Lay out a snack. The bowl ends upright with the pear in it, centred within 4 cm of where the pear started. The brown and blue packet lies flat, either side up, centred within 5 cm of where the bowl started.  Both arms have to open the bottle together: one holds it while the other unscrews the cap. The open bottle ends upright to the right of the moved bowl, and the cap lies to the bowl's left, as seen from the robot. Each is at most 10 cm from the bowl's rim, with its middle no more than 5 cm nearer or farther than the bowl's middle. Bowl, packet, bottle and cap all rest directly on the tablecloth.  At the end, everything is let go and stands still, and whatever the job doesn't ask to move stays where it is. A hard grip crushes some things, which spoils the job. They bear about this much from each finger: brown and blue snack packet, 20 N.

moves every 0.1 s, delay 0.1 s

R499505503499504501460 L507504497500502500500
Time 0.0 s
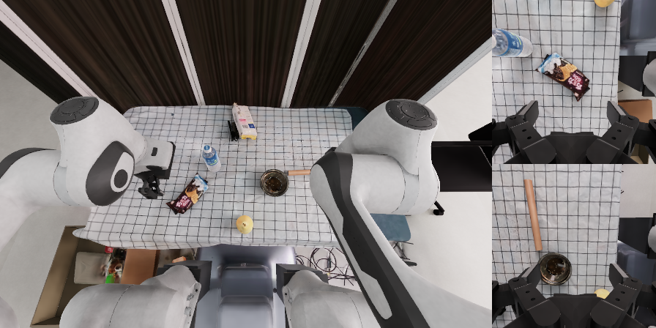C566 R562640295500600502495502400085e554556177 L436641299502600500496500400085e429556180

R498511505497508502460 L515509494500503500500
R496525512494516505460 L533520486500507500500
R494533518492523507469 L545527481501509500500
R494539522491527508479 L554533477501511500500
R493539523491529508489 L554534477501511500500
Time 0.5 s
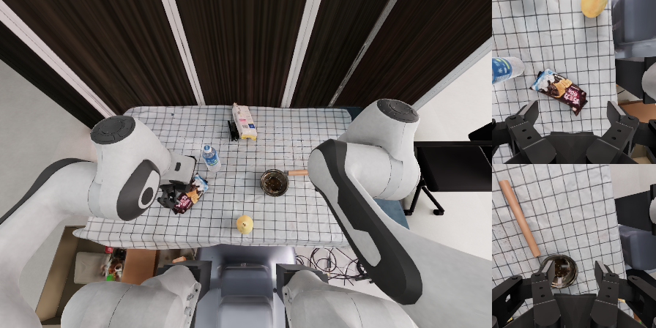C566 R560651300491599494467491406046e554552189 L451649292501600499484499401085e428557179

R492538522491529508500 L555534477500512500500
R492539522491528508500 L556534478501512500500
R492539522491529508500 L556534478501511500500
R493539522491529508500 L555534478500511500500
R493539522491528508500 L553532479500511500500
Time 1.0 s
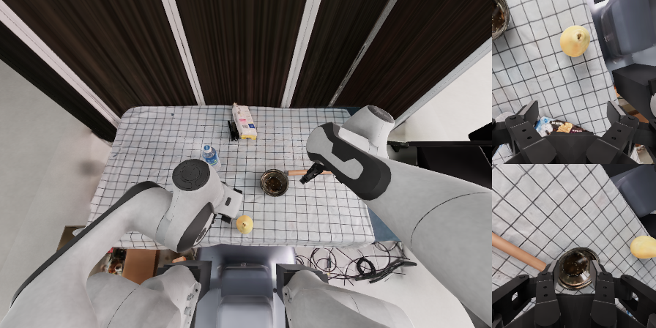C566 R556671310471595487426469440040e557549217 L479667279500600500462500407085e425555185

R492539523491529509500 L551530481500510500500
R493535520492525508500 L537522486500507500500
R495529517494520506500 L524514491500504500500
R496515511497512503500 L508504499
R497507506499506502500 L503501499
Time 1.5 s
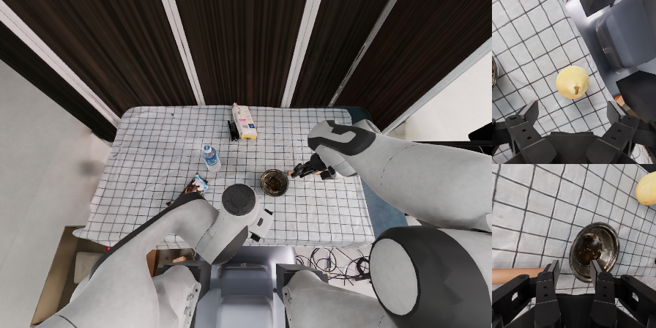C566 R554689319454588491414453482040e561553238 L497678272500600500450500413085e432550198

R498501501
hold
hold
hold
R496508500 L501507500
R493514500 L501515500
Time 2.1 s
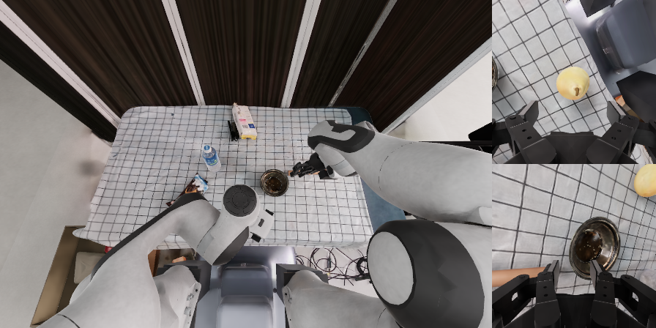C566 R553690320453588492414452485040e561554241 L498679272500600500450500414085e433550200

R486528500 L501533500
R481536500 L501544500
R483534499 L501547501
R487526500 L502541502
R495511502 L501528502
